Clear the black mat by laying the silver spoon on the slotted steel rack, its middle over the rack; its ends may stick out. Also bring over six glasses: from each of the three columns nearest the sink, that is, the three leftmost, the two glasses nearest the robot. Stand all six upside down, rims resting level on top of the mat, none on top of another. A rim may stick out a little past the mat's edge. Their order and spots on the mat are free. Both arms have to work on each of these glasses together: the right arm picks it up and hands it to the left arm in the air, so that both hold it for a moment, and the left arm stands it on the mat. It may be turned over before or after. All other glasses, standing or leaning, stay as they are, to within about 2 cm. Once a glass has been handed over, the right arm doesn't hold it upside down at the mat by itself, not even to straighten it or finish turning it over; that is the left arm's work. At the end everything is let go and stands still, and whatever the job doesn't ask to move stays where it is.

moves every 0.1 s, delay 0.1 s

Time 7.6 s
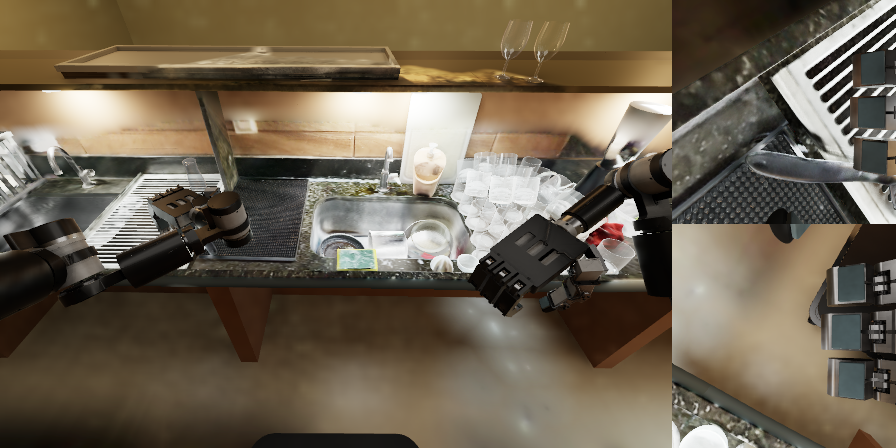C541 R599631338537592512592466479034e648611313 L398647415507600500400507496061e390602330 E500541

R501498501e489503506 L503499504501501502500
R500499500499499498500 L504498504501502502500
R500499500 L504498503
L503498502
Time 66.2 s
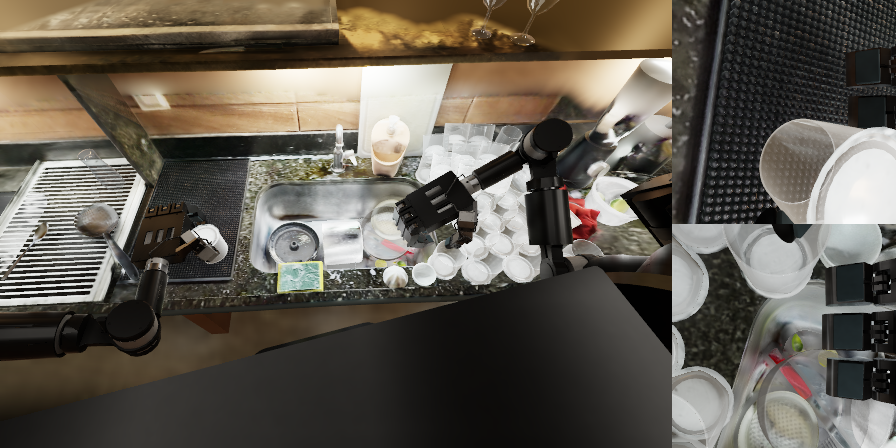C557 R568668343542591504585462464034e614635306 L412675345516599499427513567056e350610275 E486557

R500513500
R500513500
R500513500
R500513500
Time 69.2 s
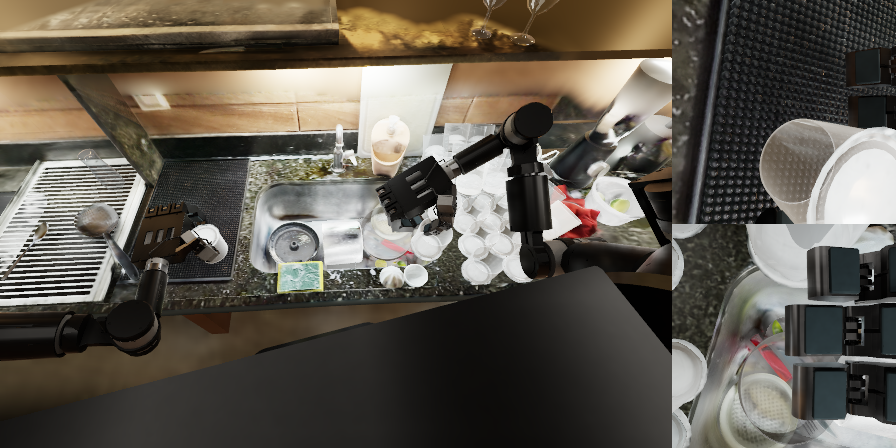C557 R553659348543590502585461464000e604633315 L412675345516599499427513567056e350610275 E486557

R463475506500499500500
R463475505
R463475505499500500500
R463475505
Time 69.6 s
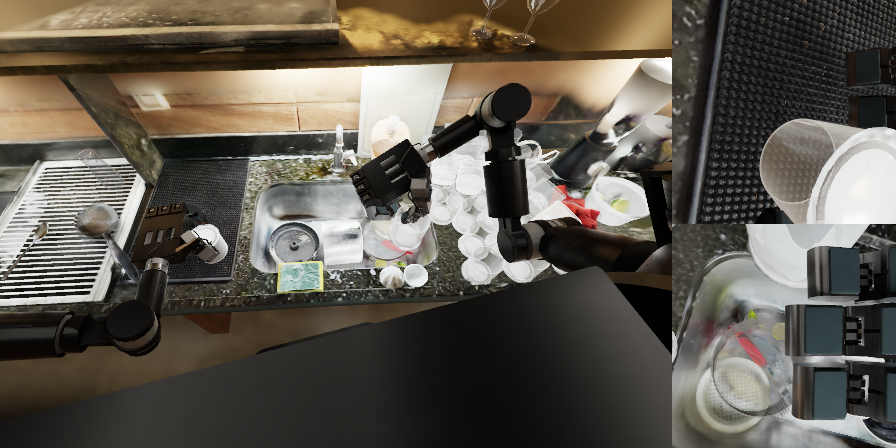C557 R538649350543590501585460465000e593630322 L412675345516599499427513567056e350610275 E486557

R463475506
R463475505
R463475505499500500500
R463475505e476479516
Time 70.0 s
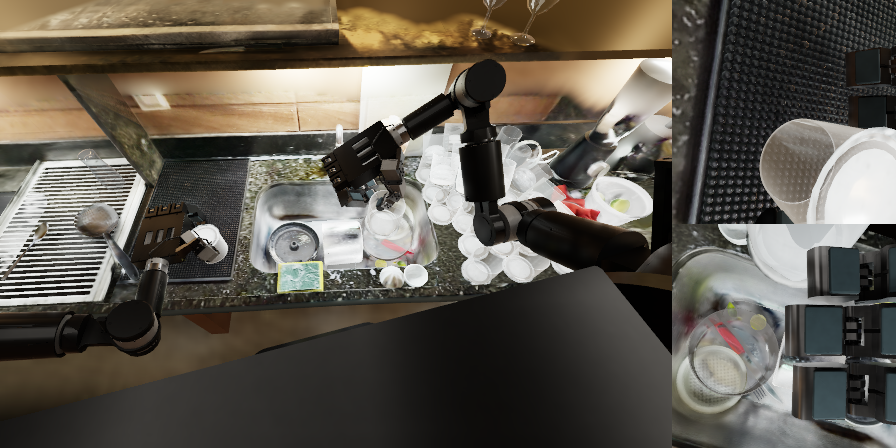C557 R522638352543590500585460465000e580623329 L412675345516599499427513567056e350610275 E486557

R463475505e477478516
R463474506500500500500
R463474505499500499500
R462474505
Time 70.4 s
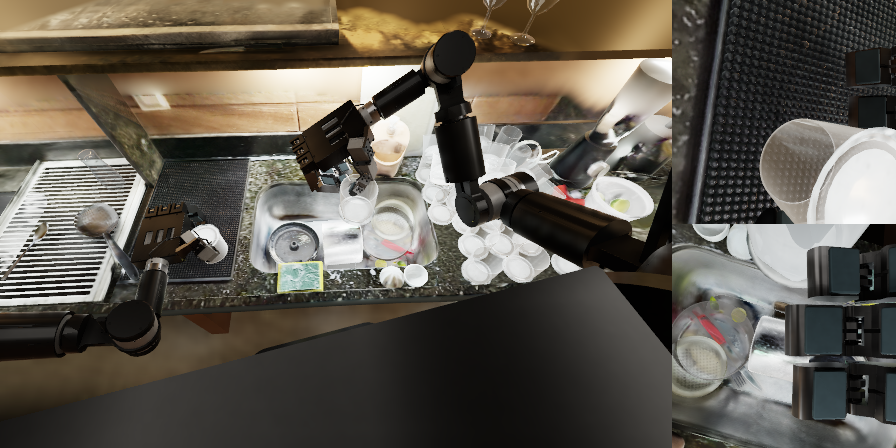C557 R506628355543590499585459466000e569614335 L412675345516599499427513567056e350610275 E486557

R462474505
R462473505499499500500
R462474504
R478485502
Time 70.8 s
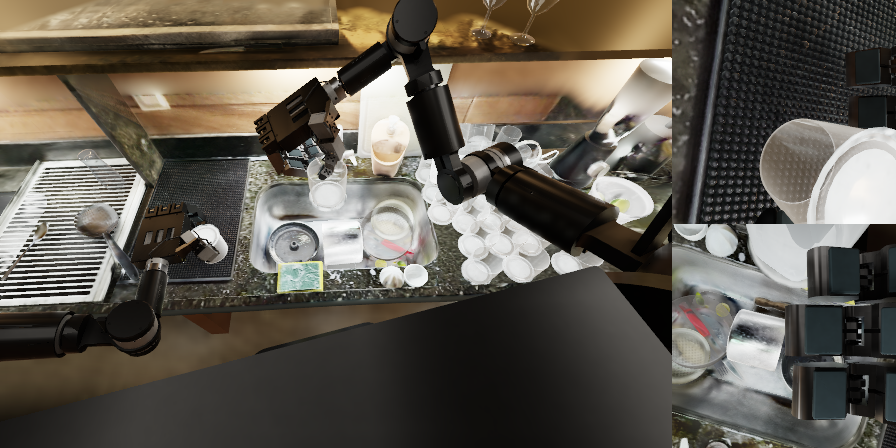C557 R489617357544590498585458467000e558602339 L412675345516599499427513567056e350610275 E486557

R495495501
hold
hold
hold
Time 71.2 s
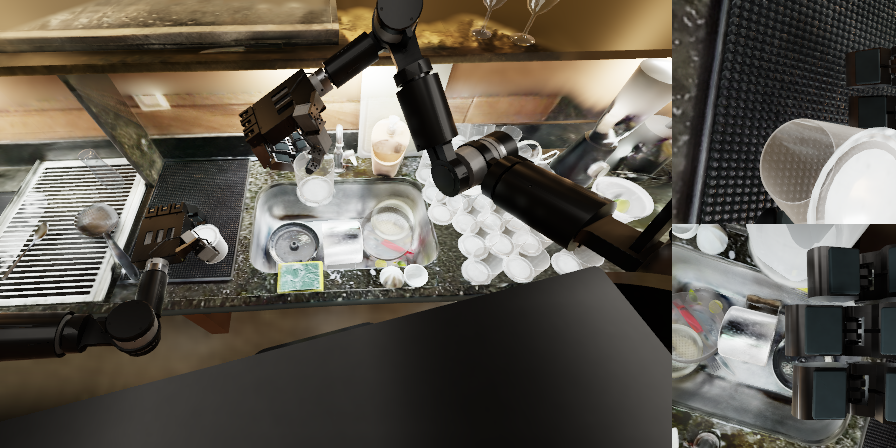C557 R485615357543590498585458467000e555597339 L412675345517599499427513567056e350610275 E486557

hold
L500500500500500500540
L500500499500500500540
L501499499500500500516
L502500499500500500506
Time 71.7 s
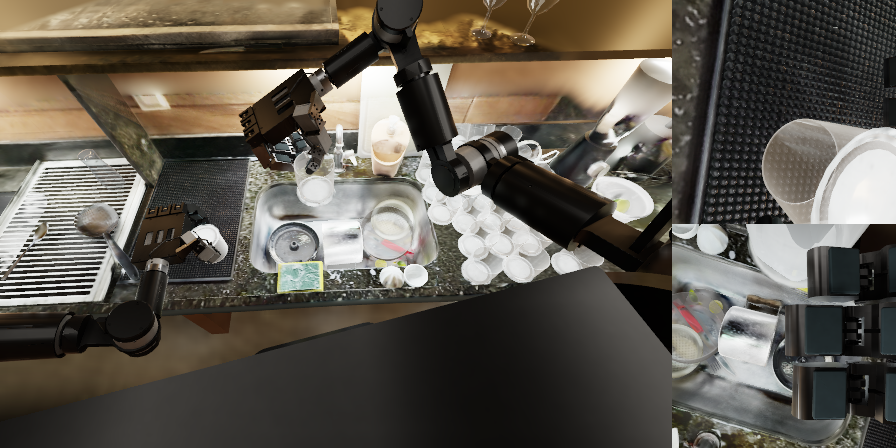C557 R485615357544590498585458467000e555597339 L412676345517599498427513567098e350611275 E486557

hold
L501499499
L501478500
L501458500
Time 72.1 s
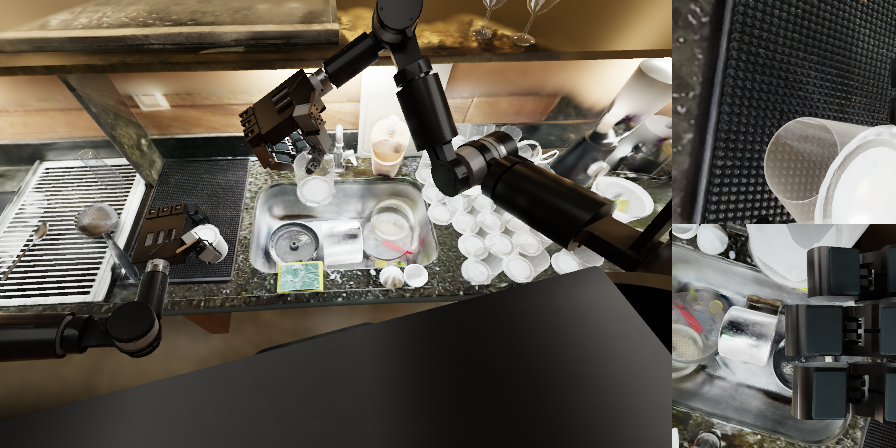C557 R485615357544590498585458467000e555597339 L413675344516599498427514567101e350610276 E486557

L507451502502502493500
L510452501502503488500
L516462501502503485500
L523472502503504483500
